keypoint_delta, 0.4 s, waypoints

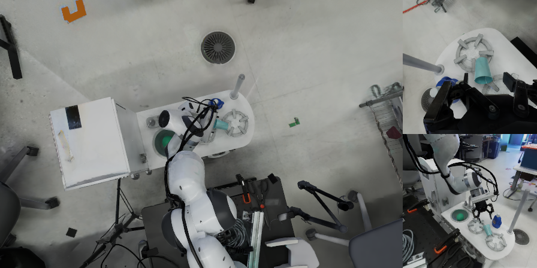R 53 1390 144, 59 80 2, -29 24 -93, 72. Camera 1503, -1 100 7, 100 1 0

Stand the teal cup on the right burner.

R520569506504497496500498498
